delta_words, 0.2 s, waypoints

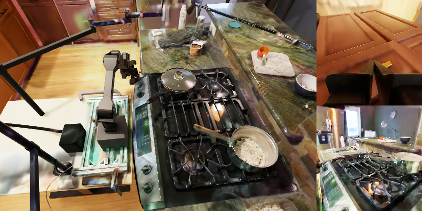R -160 954 1024, 42 79 44, -9 -45 89, 0. Camera 1019, 0 80 60, 100 0 0

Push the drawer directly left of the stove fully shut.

R right 23 up 1 away 2 tipnear 1 tipright 1
